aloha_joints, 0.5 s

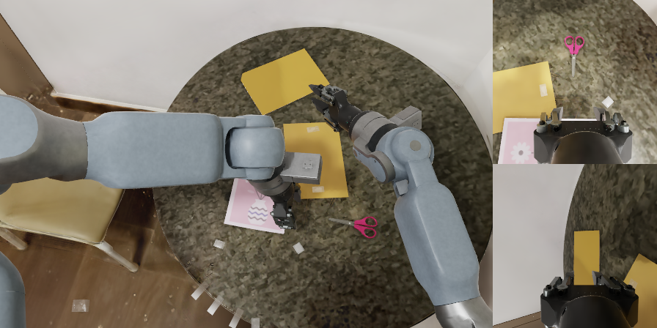R joints -29 66 4 77 124 -16 36, 708 -104 73, 72 49 -50, -42 -28 -87, 33. L joints -34 -72 88 -88 -62 38 30, 437 -80 32, -3 -31 -95, -99 10 0, 58. Camera 151 0 910, 41 3 -91, 8 -100 0
[-0.598, -1.265, 1.544, -1.541, -1.082, 0.666, 0.519, 0.56, -0.511, 1.158, 0.066, 1.345, 2.164, -0.280, 0.633, 0.32]

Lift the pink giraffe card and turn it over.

[-0.574, -1.274, 1.559, -1.523, -1.070, 0.648, 0.505, 0.57, -0.509, 1.153, 0.062, 1.345, 2.168, -0.275, 0.632, 0.33]
